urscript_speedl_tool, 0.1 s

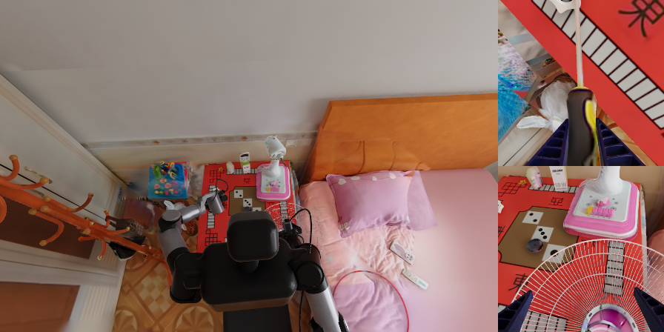R 166 1283 360, -22 57 79, 97 3 24, 103. L -304 1383 524, -32 89 32, 61 45 -65, 29. Camera 1511, -2 86 51, 100 2 0

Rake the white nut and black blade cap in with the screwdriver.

speedl(in_tool([0.000, 0.000, 0.000, 0.00, 0.00, 0.00]), a=5) # right
rq_move(0) # right
speedl(in_tool([-0.042, 0.179, -0.078, -0.33, -0.05, -0.47]), a=5) # left
rq_move(255) # left
